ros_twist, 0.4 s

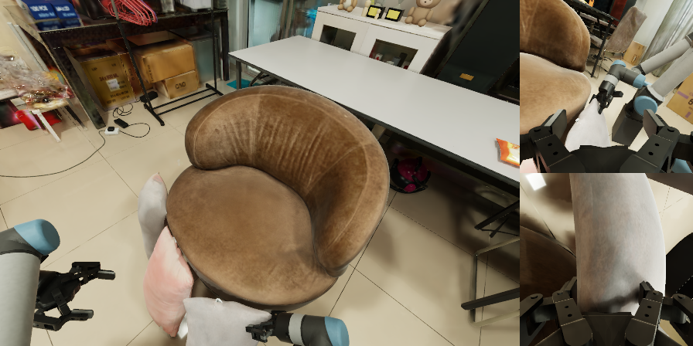R 280 7 333, 16 73 -66, -51 64 58, 61. L 299 388 616, 0 -98 -21, -93 -7 35, 85. Camera 182 62 1195, 67 -6 -74, 0 -100 8

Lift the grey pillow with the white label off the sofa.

right_twist: {linear: {x: -0.017, y: 0.009, z: 0.026}, angular: {x: -0.13, y: -0.04, z: 0.04}}
right_gripper: {position: 0.021}
left_twist: {linear: {x: 0.000, y: 0.000, z: 0.000}, angular: {x: 0.00, y: 0.00, z: 0.00}}
left_gripper: {position: 0.085}
